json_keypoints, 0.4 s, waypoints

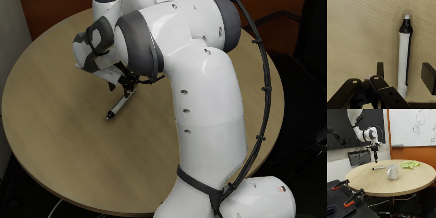R 582 209 96, -2 -2 -100, 56 83 -3, 51. Camera -371 120 1168, 63 -3 -77, -5 -100 0
{"arm": {"points": [584.9, 211.3, 216.4, 562.0, 179.8, 97.4, 601.8, 238.9, 95.5]}}

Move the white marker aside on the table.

{"arm": {"points": [604.8, 213.8, 140.7, 586.0, 184.9, 20.8, 623.1, 242.3, 20.6]}}
